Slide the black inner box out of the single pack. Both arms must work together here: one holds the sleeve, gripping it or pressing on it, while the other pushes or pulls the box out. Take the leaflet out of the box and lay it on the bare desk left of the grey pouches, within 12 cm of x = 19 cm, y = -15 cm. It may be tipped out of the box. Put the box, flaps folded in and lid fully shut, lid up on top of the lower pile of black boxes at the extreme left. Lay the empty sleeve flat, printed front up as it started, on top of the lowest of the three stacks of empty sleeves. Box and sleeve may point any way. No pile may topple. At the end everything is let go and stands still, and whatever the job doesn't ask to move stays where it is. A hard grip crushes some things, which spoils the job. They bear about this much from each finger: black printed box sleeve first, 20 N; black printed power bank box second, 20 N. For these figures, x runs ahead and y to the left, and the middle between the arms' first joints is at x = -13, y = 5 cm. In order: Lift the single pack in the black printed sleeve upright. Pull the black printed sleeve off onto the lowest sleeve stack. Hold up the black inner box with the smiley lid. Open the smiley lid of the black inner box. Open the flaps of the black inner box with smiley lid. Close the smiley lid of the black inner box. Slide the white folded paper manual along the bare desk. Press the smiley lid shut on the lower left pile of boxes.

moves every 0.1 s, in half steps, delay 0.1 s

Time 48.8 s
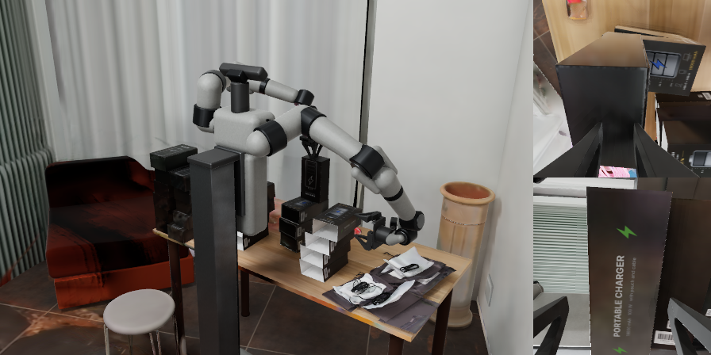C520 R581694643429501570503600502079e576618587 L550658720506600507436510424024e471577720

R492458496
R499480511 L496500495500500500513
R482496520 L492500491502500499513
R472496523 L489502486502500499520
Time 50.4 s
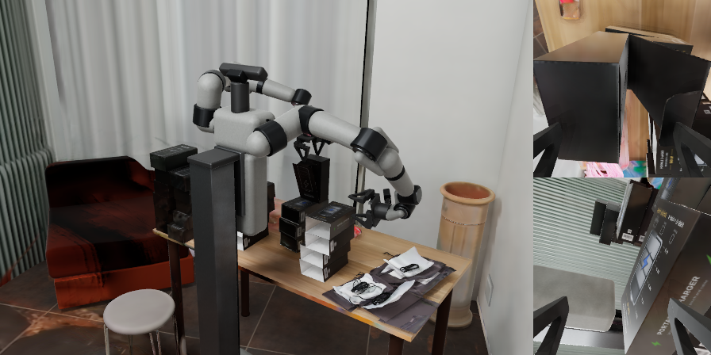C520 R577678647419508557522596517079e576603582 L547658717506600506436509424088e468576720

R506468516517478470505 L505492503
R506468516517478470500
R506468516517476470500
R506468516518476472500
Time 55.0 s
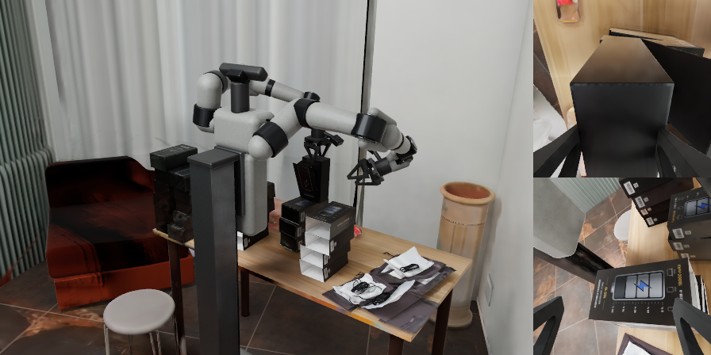C520 R578659658415549517544552573087e575591583 L553661722500600500435500424055e476579719

hold
L500500500500500500494
L500500500499500498494
L500500500499500498490
L502500499500500500494
L502500499500500500494
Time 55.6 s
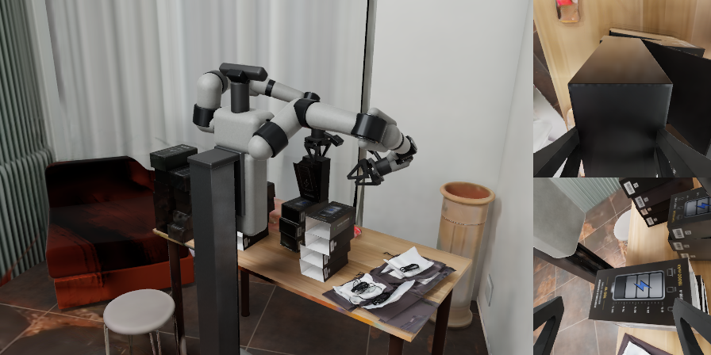C520 R578659658415549517544552573087e575591583 L553662722500600500435500424052e476579719

L500500500500500500494
L500500500500500500504
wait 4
R495486522510492490495 L501474502495498494500
R488470546518484480495 L504446505491498489500
R487456563524480473495 L508444509484498480500
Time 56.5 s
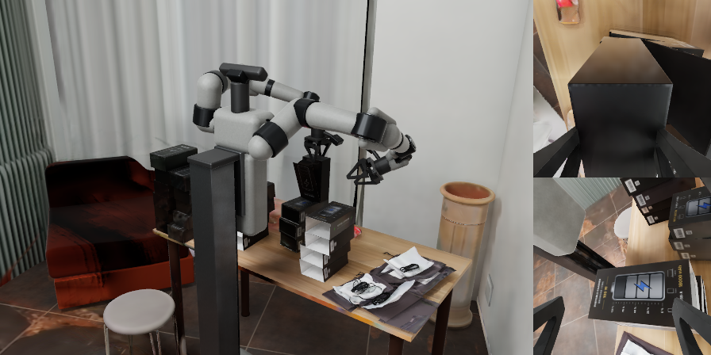C520 R578658658415550515544551574086e575591583 L553661722501600500435500424052e475579719

R488458564524478473495 L510452510477498472500
R485460561522478474495 L507466512473496470500
R484462562524480475495 L503480516473494473500
R484460562524480475495 L509478514473496470500
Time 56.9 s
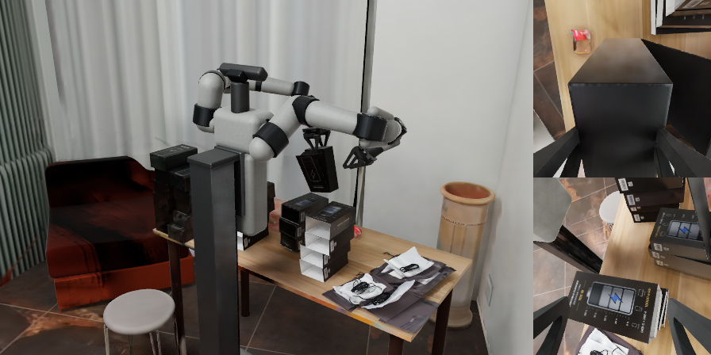C520 R575649672425565511538529588077e576592585 L556652725520596483436500423052e464579723

R487460563522478474495 L510474510475498469500
R484460562522478474495 L509476511473498470500
R484458562524478475495 L510478512473496470500
R484458562522478477495 L510478512473496470500
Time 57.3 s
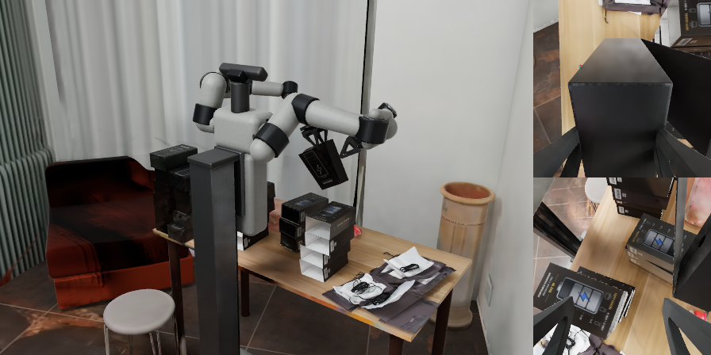C520 R572642684437576511528509596069e579594590 L558648727540585466436499423052e454585726

R484460562522478477495e508498538 L510476512473496470500
R478458562522478477495e506490539 L510476512473496470500
R484454562522478474495 L511476514473496470500
R490458560522480477495 L510478515476496473500
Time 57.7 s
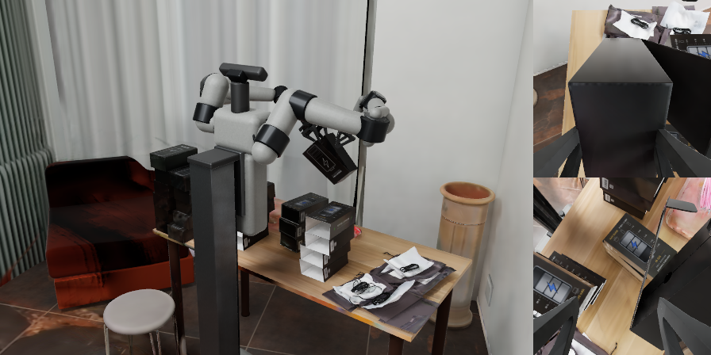C520 R568635695449585513513492599062e580594597 L561644728556567452436498423052e448592728

R489464550519482482495 L507480515479496478500
R492474538514486486495e500486526 L506480511484498480500
R497484521508492491495e497478513 L505484506490498488500
R498486520508494491495 L501490504496500495500
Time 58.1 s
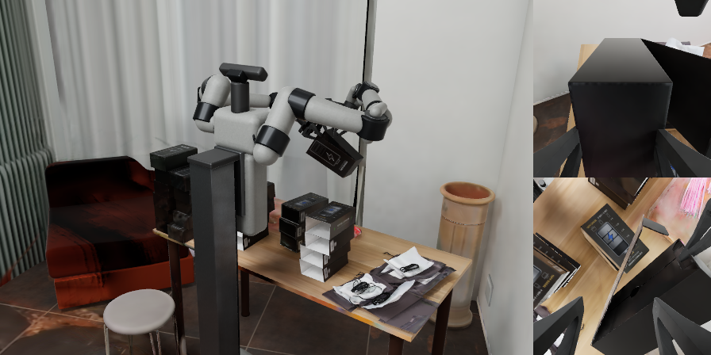C520 R567628704458589518501481598054e581594604 L562642730566552446438497422052e445597729

R498486523509494492495 L501488502
R495486522508494494495 L501486502
R497488518508494494495e496482511 L501486502
R499490514506494495495e495476507 L501486502
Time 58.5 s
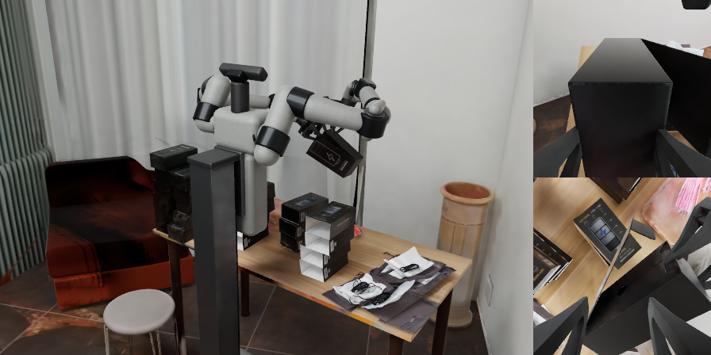C520 R566626707462590520496477597047e581593606 L562642730566551445438497422052e445598729

R499490511505496496495 L501490502
R499490514506496498495 L501494502
R499492514507496496495
R499494514505496496495
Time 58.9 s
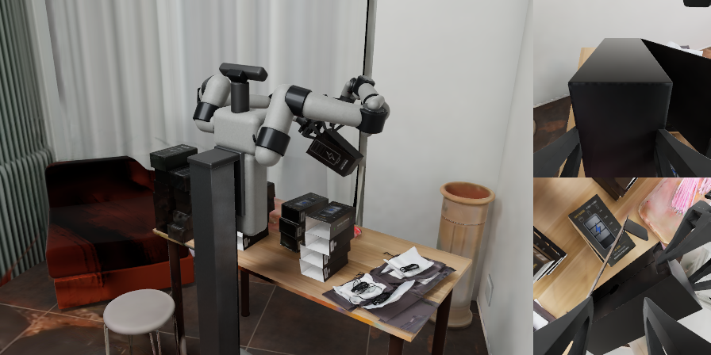C520 R566625709465591521493475596039e580590607 L562641730566551445438497422052e445598729

R498496510503496497495e494482505
R497496505502496499495e494480502
R501496502503500500495
R503494503503500500495
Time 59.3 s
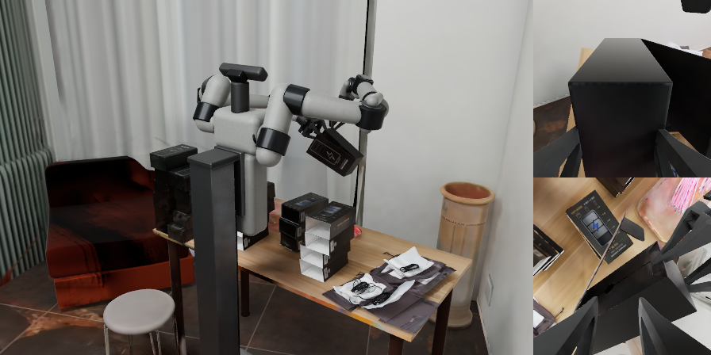C520 R565625710466592522491474596031e580588608 L562641730566550445438497422052e445598729

R501496502503500500495
R501498502501500502495
R501498502501500502495
R501498502501500502495
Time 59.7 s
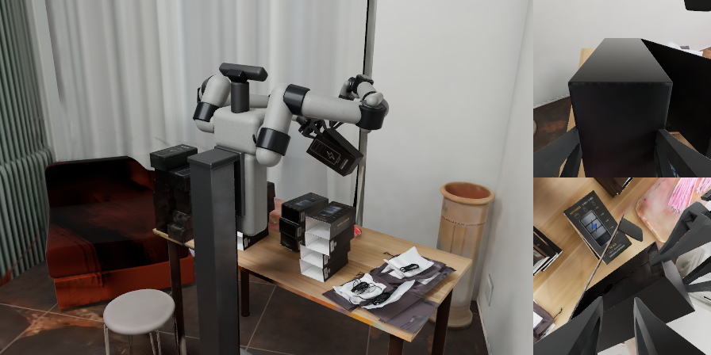C520 R565624711466591522491473596024e580588608 L562641730567550445438497422052e445598729

R500500500500500500495
R500500500500500500495
R500500500500500500495
R500502500500500500495
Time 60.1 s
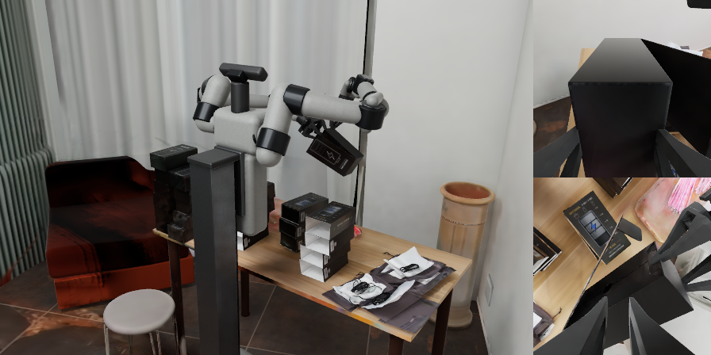C520 R565624711466591523491473596017e580588608 L562641730567550445438497422052e445598729

R500502500500500500495
R500502500500500500495
R500500500500500500495
R500500500500500500495
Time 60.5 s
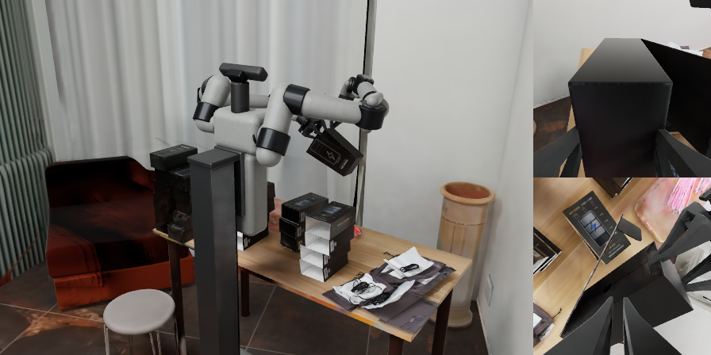C520 R565624711466591523491473596006e580588608 L562641730567550445438497422052e445598729

hold
hold
hold
R494520502
R488538507
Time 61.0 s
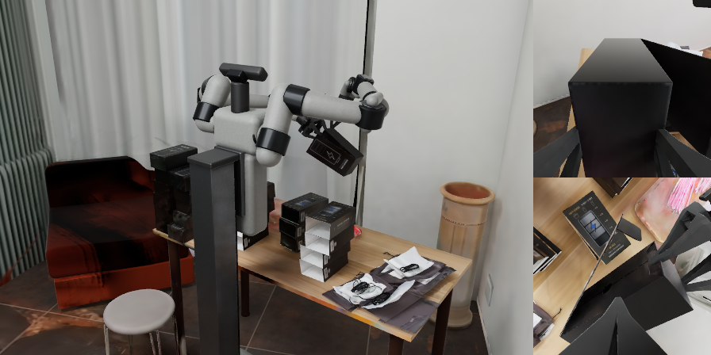C520 R565624711466591523491472596000e580588608 L562641730567550445438497422052e445598729

R484550508
R478554508
R478550511
R479548512
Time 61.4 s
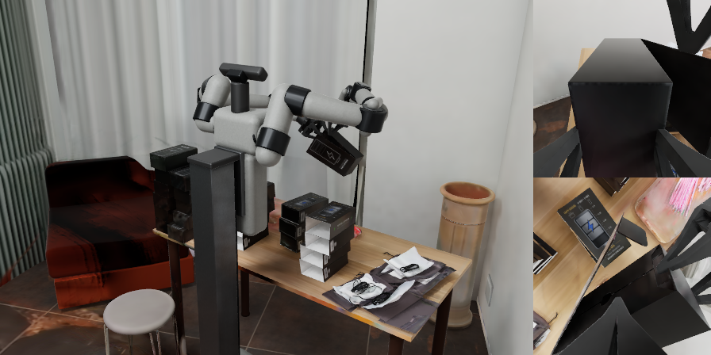C520 R564631712466591523491472596000e580590609 L562641730567550445438497422052e445598729

R474532488e497496490
R471516464e493478467
R481508443
R489506436
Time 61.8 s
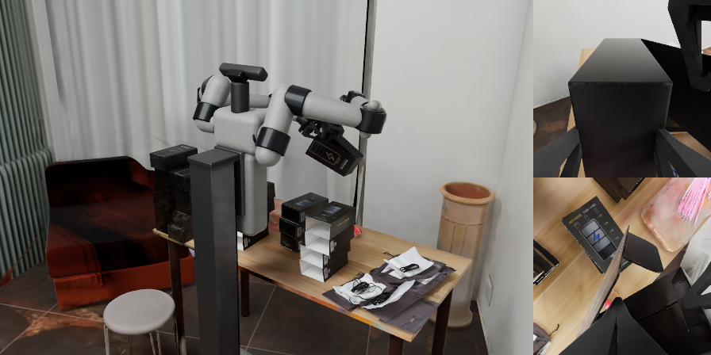C520 R558640709465591523490472596000e580590606 L562641730567550445438497422052e445598729

R488512435
R496522436
R504524432
R508530431
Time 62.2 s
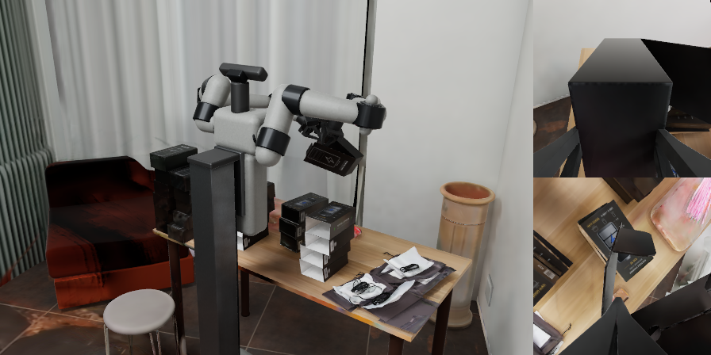C520 R556641698467591524491472595000e577585596 L562641730567550445438497422052e445598729

R516534435
R525536438
R526536437
R534538444
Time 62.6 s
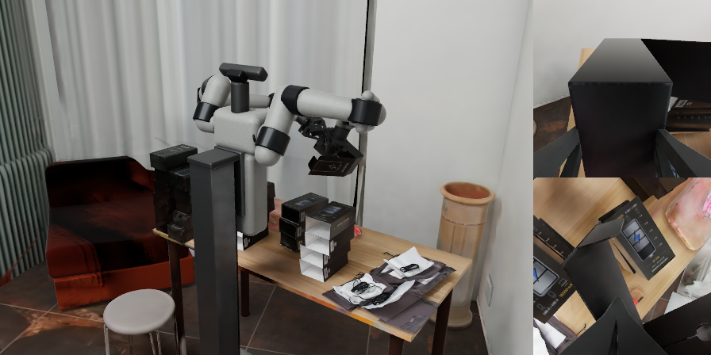C520 R560648684466591524491472595000e572581585 L562641730567550445438497422052e445598729

R540538451
R544540456
R552536460 L500500500497496503500
R560528466 L500500500494494505500
